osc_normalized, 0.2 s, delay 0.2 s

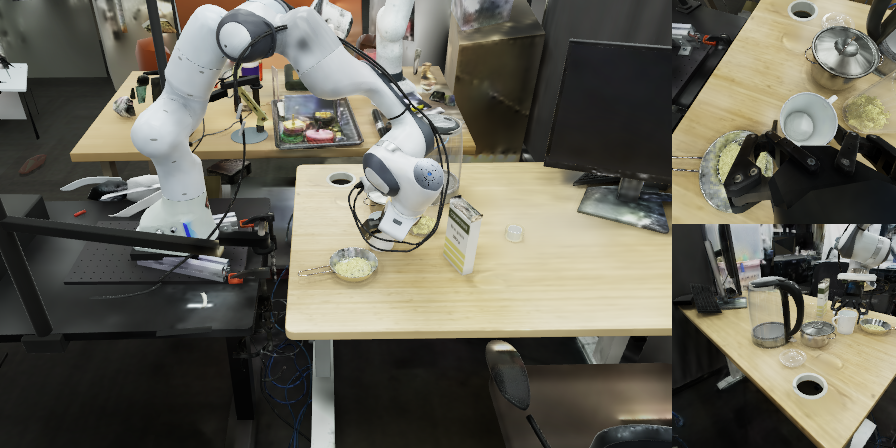R 513 -61 39, -19 54 -82, 94 34 0, 88. Camera 371 -1252 899, 1 82 -57, 100 -2 0

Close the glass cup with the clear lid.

[0.006, -0.027, 0.056, 0.000, 0.000, 0.000, -1.00]
